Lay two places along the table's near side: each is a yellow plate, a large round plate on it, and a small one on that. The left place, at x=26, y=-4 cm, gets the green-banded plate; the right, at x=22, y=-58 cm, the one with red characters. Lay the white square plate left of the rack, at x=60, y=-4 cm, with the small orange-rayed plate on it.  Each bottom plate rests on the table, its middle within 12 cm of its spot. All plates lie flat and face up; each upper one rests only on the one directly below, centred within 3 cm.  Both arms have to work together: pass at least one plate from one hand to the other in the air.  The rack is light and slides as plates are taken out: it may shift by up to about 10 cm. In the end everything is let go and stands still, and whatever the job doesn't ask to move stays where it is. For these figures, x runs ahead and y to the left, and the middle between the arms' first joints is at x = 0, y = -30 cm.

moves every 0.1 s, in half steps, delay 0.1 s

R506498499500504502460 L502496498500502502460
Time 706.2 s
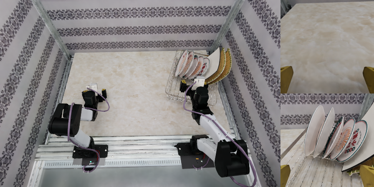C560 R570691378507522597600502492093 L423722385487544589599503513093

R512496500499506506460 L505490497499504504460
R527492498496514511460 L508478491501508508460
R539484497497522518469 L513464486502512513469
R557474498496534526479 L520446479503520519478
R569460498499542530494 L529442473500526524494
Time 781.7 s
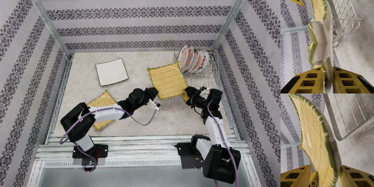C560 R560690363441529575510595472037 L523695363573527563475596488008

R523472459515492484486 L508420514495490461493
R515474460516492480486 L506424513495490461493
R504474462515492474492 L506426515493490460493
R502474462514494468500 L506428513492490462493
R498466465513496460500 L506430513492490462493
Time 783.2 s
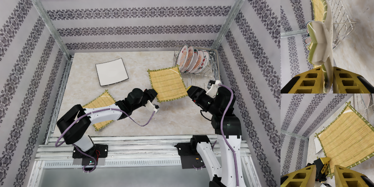C560 R554655345457537583562578497023 L521694359575533558470594485008

R538490517510524455500 L536372419480524464493
R535500518506520463500 L539384426480522464493
R531500518507516469500 L543388428477522466493
R529498519509514473500 L545384429478520464493
R524498516508510477500 L546378433478516464493
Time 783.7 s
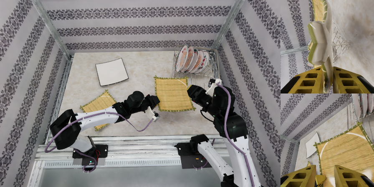C560 R555652344469540586573568495023 L524693344583540540464592484008

R518496515508508479500 L555384430474518465493
R518498515507506481500 L561392431471518467493
R515500517507506483500 L553394452471512467493
R515502517505506483500 L559416465468508472493
R513500517505504483500 L565438479463508479493
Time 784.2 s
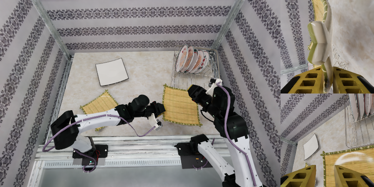C560 R555651344471540587574567494023 L530691330587543524460590486008

R512500514507502485500 L570460492462504485493
R507496509506500489500 L565466499462502487493
R503494505507500495500 L555454501466498484493
R501494504 L546446506469494480493
R499494504 L541440511473490477493
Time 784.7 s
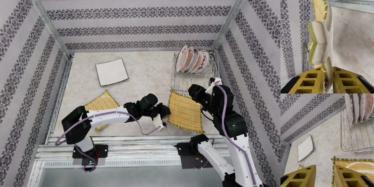C560 R557652346476541588579560493023 L537699328585551510451585481008

L542438515473490477493
L540440515476490476493
L540432513476490476493
R500504498 L536428512478488474493
R500506498 L534428512480488472493
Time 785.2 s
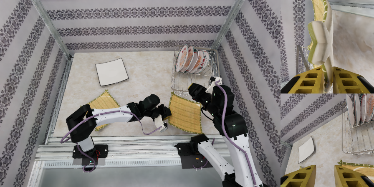C560 R557651346476539589579561495023 L538704327584554507448583478008

R498506498 L534430514480488472493
R498506498 L534436514480488474493
R498504498 L534436514480486474493
L532430514480486472493
L532426514480486472493
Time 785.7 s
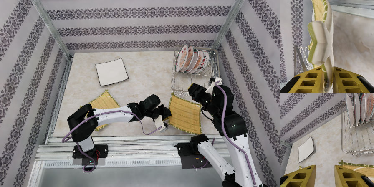C560 R557651346476539589579561495023 L539705327583556506447582478008

L532424514481486470493
L532424514481486470493
L532424514480486472493
L530428513482486473493
L528434513484488477493
L522444512485488479493
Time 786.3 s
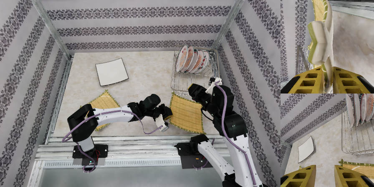C560 R557651346476539589579561495023 L541702328585552506451584475008

L515460509486490485493
L505482505487492494493
L500496502490494498493
L498500502494494501493
hold
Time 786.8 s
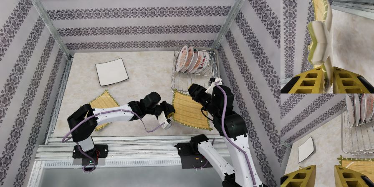C560 R557651346476539589579561495023 L543696329589545507459586469008

hold
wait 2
L498508502
L498516502
L498536500
L498556500
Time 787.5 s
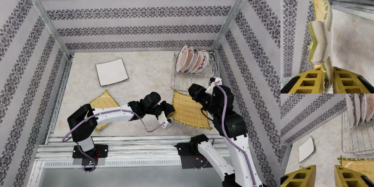C560 R557651346476539589579561495023 L543696329589545507459585467008

L498580500
L496604499499498506493
L494614499499496508493
L494608499499496508493
L495594503503496505493
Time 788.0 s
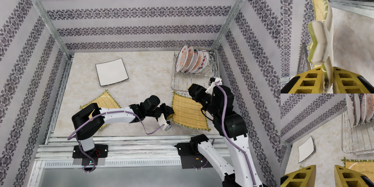C560 R557651346476539589579561495023 L544706329589544508460586468008

L497584506506498501493
L495580507510498500493
L495580507514498500493
L493578507520500501493
L491572507524500502493
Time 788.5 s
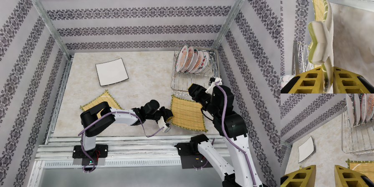C560 R557651346476539589579561495023 L545717331590543511462587469008

L489558504522500502493
L489552502520500501493
L490548500518500503493
L488552498518500503493
L484554497515500507493
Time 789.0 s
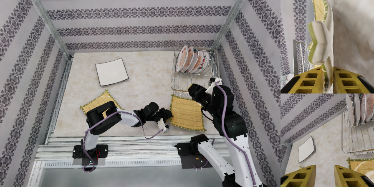C560 R557651346476539589579561495023 L546722333591539515464591478008

L482558497513500506493
L483558495511500508493
L483556493509500508493
L483550491507500507493
L483544491507500507493
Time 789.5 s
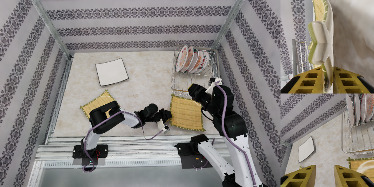C560 R557651346476539589579561495023 L546725334591538517465592483008

L483540491505500507493
L483542491505500509493
L484544489503500509493
L482544489503500509493
L484542489501500508493
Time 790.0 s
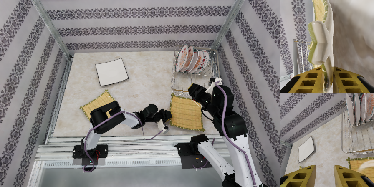C560 R557651346476539589579561495023 L545727334591537518465592485008

L491526492501500506493
L497510495
L497508495
L496508497
L496508497
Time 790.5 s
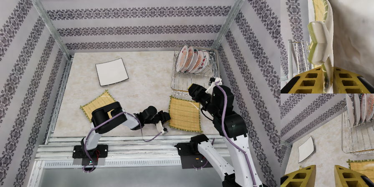C560 R557651346476539589579561495023 L544730333590539519463592486008

L496508497
L496508497
L496508499
L498508498
L498508498
L498508498
L498508500
L498508500
R501504506498502498500 L496512497497500506514
R502508514497504495500 L494516497497500508509
R502516533496508489500 L483522495494500509506
R502526549493512485500 L473528493494500511500
R504536572490518476500 L459528491494500513500
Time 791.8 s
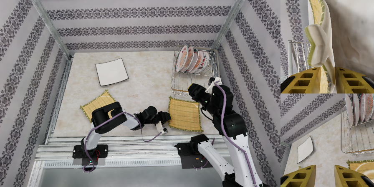C560 R557653347477541588580559493023 L543730333590539519463592486016

R507536588493522472500 L453518492494500511500
R509520575498520475500 L460504495495500507500
R513516577502522474500 L461498493495500505500
R513514579503522472500 L460490495495500503500
R513510579505520472500 L462486498
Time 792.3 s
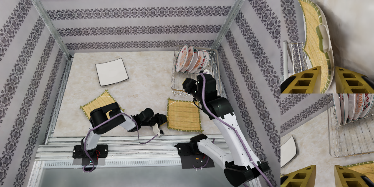C560 R556663361492554584586546478023 L538733330589542518460591486016

R514512584503520470500 L465472502496500501526
R513510588503520468500 L471460505498500500526
R510500583505520468500 L471460505498500502514
R509492589507520469500 L469464503495500505500
R508490593510520467500 L469462501493502507500
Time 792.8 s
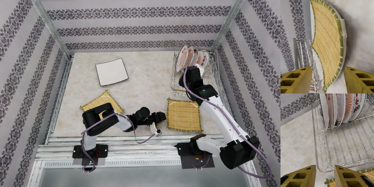C560 R557675375511562578589529465023 L534725331591537520464593488041

R510490583509518469500 L470470499492502509500
R508496583505518468500 L476474498492502511500
R507496587504518466500 L485482495490500512500
R505492578505516470500 L489490496489500514500
R507502576503516468500 L494486497492500511500
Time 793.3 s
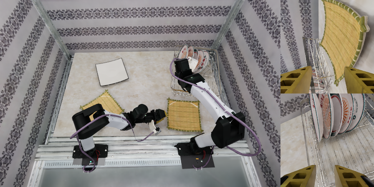C560 R558681391529561574588513455023 L532716331591536519466593489041

R509506577501518468500 L502478500492500509500
R508498570503516470500 L502478502493500507500
R511504567503514472500 L499482504493498505500
R517502556502512474500 L496488501493498505500
R516500558502512476500 L494494501493498507500
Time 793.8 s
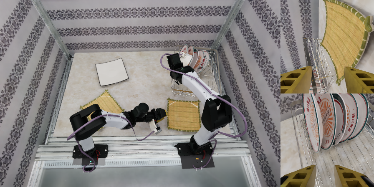C560 R558687403542559569585500448023 L533714331591537519465593488041

R511496542503508480500 L494494501493498507500
R518498538503508484500 L494492501493498507500
R521496530502506486500 L496492501495500505500
R523498534504506487500 L498500502495500505500
R519500534504504487500 L496510499495500505500
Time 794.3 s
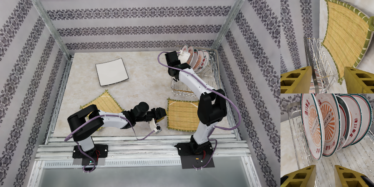C560 R560690409547558567584495446023 L533712331591538519464593488041

R513498531504504489500 L496512497495500505500
R513498529504504489500 L498508498
R514498527502504490500
R515500529504504490500
R514498527504502490500
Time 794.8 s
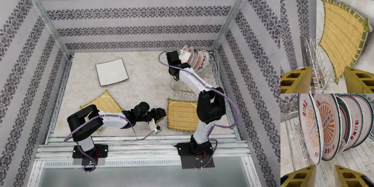C560 R562691411548557567583494445023 L532713331589541519461591485041

R508496524504502490500
R505496519502502490500
R503498517502502490500
R504498515502502490500
R504496515502502490500
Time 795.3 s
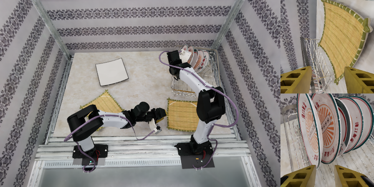C560 R563692412548556567583495445023 L532713331590541518462591485041

R504496513501502492500
R503492509501502494500
R501492504
R502494500
hold
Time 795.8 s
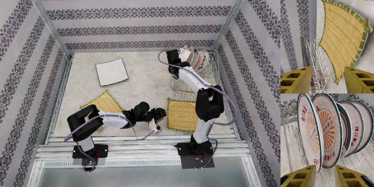C560 R563691415551554567582492444023 L532713331590541518462591485041

R498504498
R498504498
R498504498
R498504498
R498504498
R500504498
R500504498
R500504498
R495506507500504502500
R491506517500508502500
R498512522500508502500
R513516520502508502500
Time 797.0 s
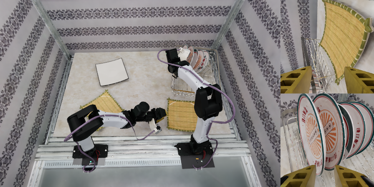C560 R563692417552554566582491443023 L533713331590540518462591486041

R515512507502506502500
R514508511502506502500
R518506513504506503500
R519508518504504503500
R516504515506504503500
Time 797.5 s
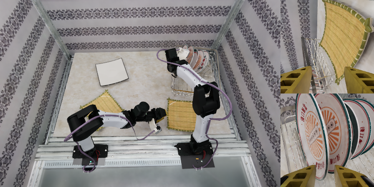C560 R564695419553555564581490442023 L533713331590540518462591486041

R511500516506502503500
R509502518506500503500
R507502515506500503500
R507500515506500503500
R506500515
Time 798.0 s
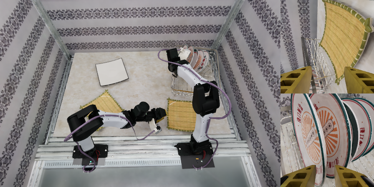C560 R566696420554555564580490441023 L533713331590540518462591486041

R506502513
R506502513
R504500511
R502500511
R501500508
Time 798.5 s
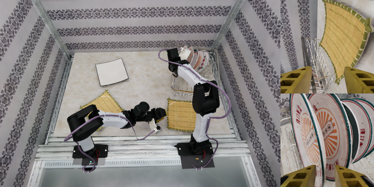C560 R567697421555554564579491440023 L533713331590540518462591486041

R501500508
R501500508
R499502506
R500502502500498502477
R500500500500498502477
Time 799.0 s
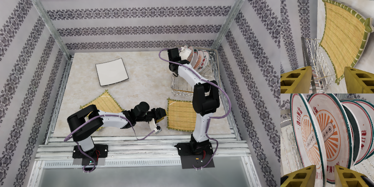C560 R567696422554554565580492440015 L533713331590540518462591486041

R500500498500500502494
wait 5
R502484498502500500496 L494494501500496500500
R502468500504502501496 L489488502500492502500
R504446503506502501496 L479472506499482504500
R504424503508502501496 L467458513497474506500
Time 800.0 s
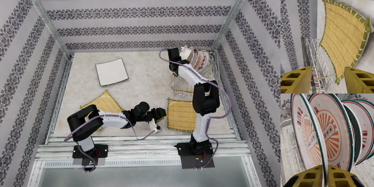C560 R567696422553555565580492441005 L532713331590540519462591485041

R506398503512502502496 L455438517497464508500
R506382503512504500496 L446434517496456511500
R504368501512502500496 L439438522493450515500
R503360496512502500496 L437442526491446519500
R501378494510502500496 L430448529490444521500
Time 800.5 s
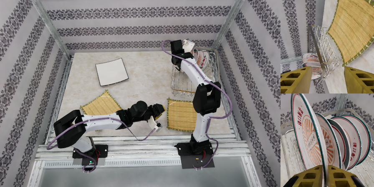C560 R569682423553555565580492440005 L528699333585540535465591479041

R499398492508502499496 L426450530490442523500
R498428489504500501496 L423458525492446523500
R494454487498500502496 L423460525492448523500
R485464481498496512496 L427470522492452521500
R478462476501494520496 L432474521495456519500
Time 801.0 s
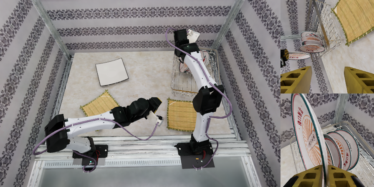C560 R568666423551554567581496441005 L521686337569547554467588466041

R468460462504490533496 L443488523495464515500
R462456451509488544496 L455496527498470514500
R461454432511486557496 L471506527498478512500
R462446412513486563496 L483514528498482510500
R470450404513486565496 L486520520498488510500
